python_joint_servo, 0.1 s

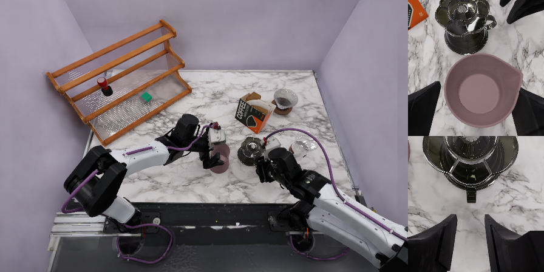R joints 38 42 21 -26 13 11, 186 -193 59, 65 24 -72, 37 -93 2, 40. L joints -41 90 45 13 40 22, 239 -27 104, 7 -91 -41, -100 -8 0, 89. Camera -112 44 852, 49 -1 -87, -1 -100 0
right.servo_j([0.668, 0.727, 0.372, -0.455, 0.228, 0.189])
right.gripper.move(0.040)
left.servo_j([-0.710, 1.565, 0.783, 0.224, 0.698, 0.382])
left.gripper.move(0.089)

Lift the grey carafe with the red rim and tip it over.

right.servo_j([0.686, 0.695, 0.427, -0.516, 0.261, 0.219])
left.servo_j([-0.724, 1.568, 0.748, 0.257, 0.678, 0.374])
